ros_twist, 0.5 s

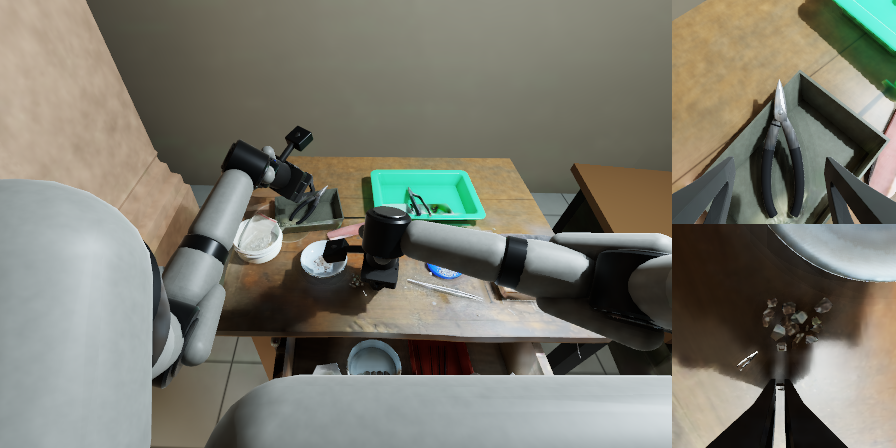R 444 -29 12, 0 0 -100, 98 -20 0, 5. L 660 135 96, 53 -43 -73, -65 -76 -2, 57. Base. Camera 62 57 595, 69 0 -72, 0 -100 0

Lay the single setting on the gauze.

right_twist: {linear: {x: 0.005, y: -0.016, z: 0.027}, angular: {x: 0.01, y: -0.01, z: 0.01}}
right_gripper: {position: 0.000}
left_twist: {linear: {x: 0.000, y: 0.000, z: 0.000}, angular: {x: 0.00, y: 0.00, z: 0.00}}
left_gripper: {position: 0.058}
cmd_vel: {linear: {x: 0.000, y: 0.000}, angular: {z: 0.000}}
